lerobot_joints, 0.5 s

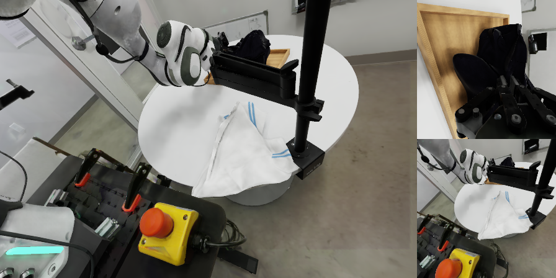R joints 0 74 -8 -85 8 209 99, 794 -114 96, 75 -18 -64, 61 -19 77, 9. Camera 132 -423 451, 47 47 -74, 37 -87 -32
{"j1.pos": -0.1, "j2.pos": 74.4, "j3.pos": -8.0, "j4.pos": -84.7, "j5.pos": 8.2, "j6.pos": 208.6, "j7.pos": 98.7, "grip.pos": 11}

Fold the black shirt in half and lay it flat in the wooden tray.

{"j1.pos": 1.6, "j2.pos": 72.3, "j3.pos": -9.1, "j4.pos": -91.0, "j5.pos": 10.2, "j6.pos": 207.1, "j7.pos": 98.2, "grip.pos": 0}
